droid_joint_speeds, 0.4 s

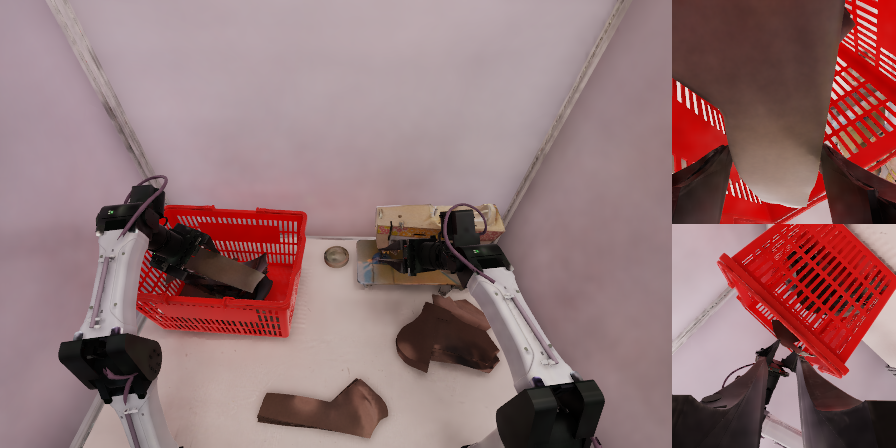R joints 5 91 92 -46 -29 93, 405 -155 295, 56 55 -62, -73 -2 -68, 20. L joints 6 119 136 -86 13 -58, 432 294 252, 37 -16 -91, 81 -42 40, 61. Camera -68 -22 878, 71 -2 -71, -3 -100 0

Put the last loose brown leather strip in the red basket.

[0.00, 0.00, 0.00, 0.00, 0.00, 0.00, 0.77, -0.11, 0.12, -0.18, -0.03, -0.21, -0.09, 0.46]
